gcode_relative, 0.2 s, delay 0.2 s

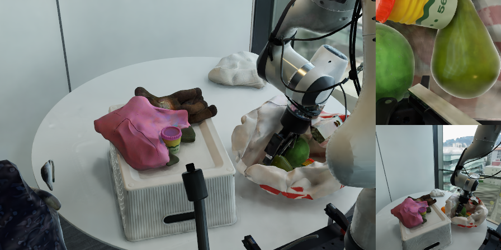R 471 -96 61, 12 33 -94, -44 86 25, 81. Camera -501 641 1017, 73 -36 -57, -44 -90 0

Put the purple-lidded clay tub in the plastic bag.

G91 G1 X0.0 Y0.0 Z0.0 A0.0 B0.0 C0.0 S80.8
